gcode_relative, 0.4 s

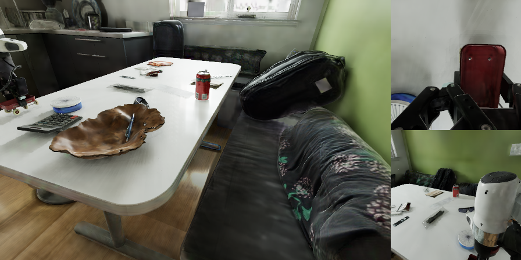R 338 380 44, 0 -1 -100, -41 91 -1, 50. Camera 267 -510 327, 66 55 -51, 65 -76 4

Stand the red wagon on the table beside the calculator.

G91 G1 X-0.4 Y0.2 Z-5.4 A0.0 B0.0 C0.0 S10.4
